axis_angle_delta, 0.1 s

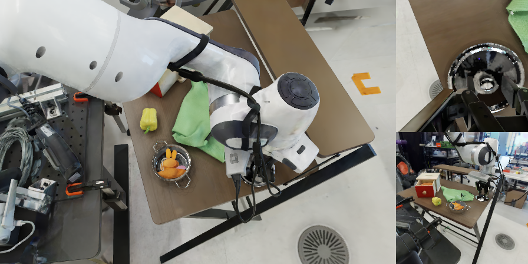R 743 -87 19, -1 0 -100, 3 100 0, 40. Camera 564 -344 749, 4 45 -89, 100 -7 1

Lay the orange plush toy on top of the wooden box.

position: -1.3 0.1 4.3; rotation: 0.00 -0.03 1.00 1.1; gripper: 4.0
